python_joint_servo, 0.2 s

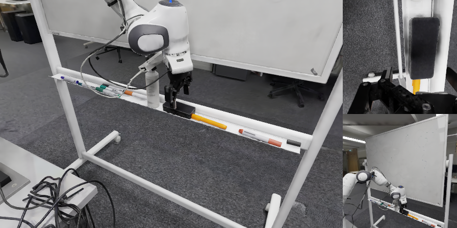R joints -24 31 -10 -111 21 149 45, 551 -364 65, 18 -2 -98, 98 -8 18, 88. Camera -91 -676 479, 73 40 -55, 48 -88 0
arm.servo_j([-0.424, 0.541, -0.174, -1.940, 0.367, 2.600, 0.779])
arm.gripper.move(0.088)

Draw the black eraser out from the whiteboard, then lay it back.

arm.servo_j([-0.431, 0.548, -0.168, -1.931, 0.372, 2.603, 0.773])
